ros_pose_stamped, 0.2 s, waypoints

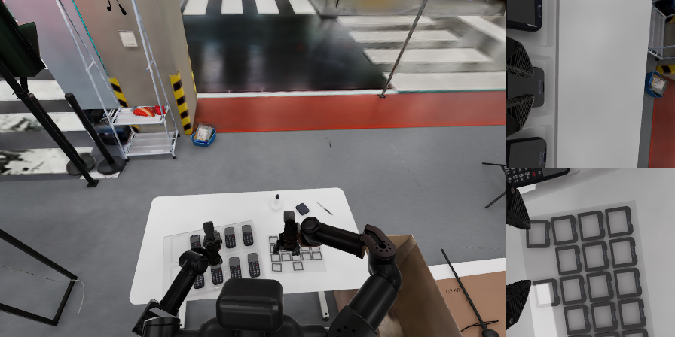R 399 -178 108, 2 -4 -100, -12 -99 3, 59. L 548 195 30, 70 14 -70, 20 -98 1, 21. Camera -55 1 1279, 65 -2 -76, -3 -100 1
right_pose: {position: {x: 0.3989, y: -0.1780, z: 0.1075}, orientation: {x: 0.998, y: -0.060, z: 0.010, w: 0.017}}
right_gripper: {position: 0.0594}
left_pose: {position: {x: 0.5479, y: 0.1949, z: 0.0297}, orientation: {x: -0.918, y: -0.095, z: -0.383, w: 0.036}}
left_gripper: {position: 0.0208}

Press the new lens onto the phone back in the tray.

right_pose: {position: {x: 0.3986, y: -0.1772, z: 0.1077}, orientation: {x: 0.998, y: -0.060, z: 0.009, w: 0.017}}
right_gripper: {position: 0.0609}
left_pose: {position: {x: 0.5440, y: 0.1979, z: 0.0434}, orientation: {x: -0.918, y: -0.094, z: -0.384, w: 0.032}}
left_gripper: {position: 0.0390}
